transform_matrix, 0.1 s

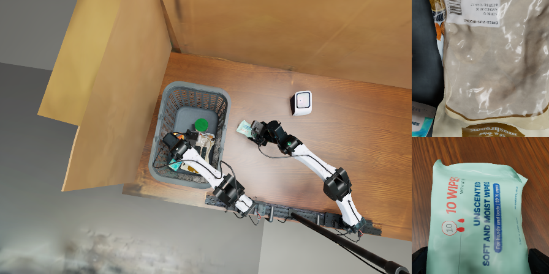R 380 265 32, 22 63 -74, 94 -34 -1, 73. L 220 552 117, 10 -13 -99, 1 -99 13, 98. Camera 129 475 1315, 14 2 -99, 16 -99 0
right matrix: 0.253 0.942 0.221 0.380 0.698 -0.336 0.633 0.265 0.670 -0.006 -0.742 0.032; gripper: 0.073
left matrix: 0.995 0.011 0.097 0.220 0.023 -0.991 -0.133 0.552 0.095 0.135 -0.986 0.117; gripper: 0.098

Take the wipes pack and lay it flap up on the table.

right matrix: 0.262 0.942 0.210 0.373 0.712 -0.336 0.616 0.263 0.651 -0.012 -0.759 0.018; gripper: 0.068
left matrix: 0.998 0.021 0.067 0.216 0.031 -0.988 -0.152 0.548 0.063 0.154 -0.986 0.105; gripper: 0.099
